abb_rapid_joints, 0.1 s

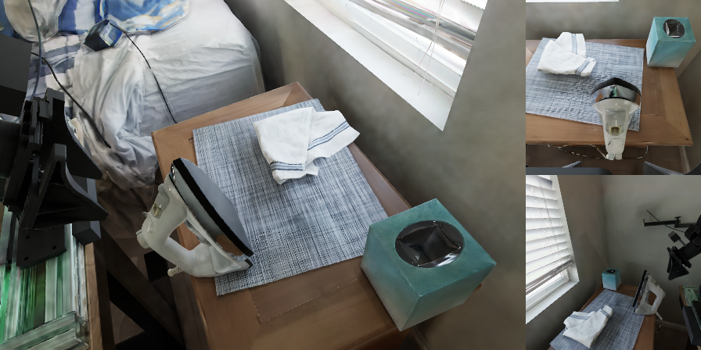R joints -76 53 41 -64 -45 -69, 126 -125 246, 73 0 -68, -1 -100 -2, 69. Camera 253 -466 551, 17 65 -74, 91 -38 -13
MoveAbsJ [-75.6,52.6,40.7,-63.5,-45.1,-68.7], vmax, fine, tool0;
g_MoveTo 68.5;

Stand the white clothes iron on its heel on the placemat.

MoveAbsJ [-75.5,52.5,41.2,-63.9,-44.9,-68.1], vmax, fine, tool0;
g_MoveTo 68.3;
